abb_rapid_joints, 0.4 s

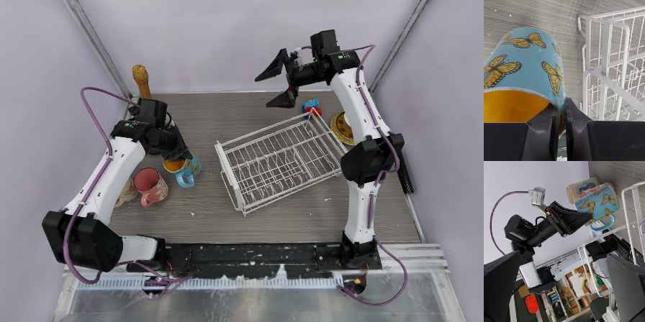R joints 13 125 136 -61 -58 54, 426 -44 328, 15 90 -40, -21 -37 -91, 89. L joints -10 79 72 -55 9 -34, 291 204 187, 42 -24 -87, 27 -89 38, 6. Camera -113 16 856, 49 2 -87, -1 -100 -2
T_ROB_R: MoveAbsJ [12.7,124.5,136.4,-61.1,-57.7,54.1], vmax, fine, tool0;
T_ROB_R: g_MoveTo 89.2;
T_ROB_L: MoveAbsJ [-10.4,78.5,71.9,-55.2,9.2,-33.7], vmax, fine, tool0;
T_ROB_L: g_MoveTo 6.5;

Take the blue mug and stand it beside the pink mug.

T_ROB_R: MoveAbsJ [12.7,124.6,136.4,-61.0,-57.7,54.1], vmax, fine, tool0;
T_ROB_L: MoveAbsJ [-16.7,83.8,73.5,-61.9,0.5,-29.4], vmax, fine, tool0;
T_ROB_L: g_MoveTo 0.0;
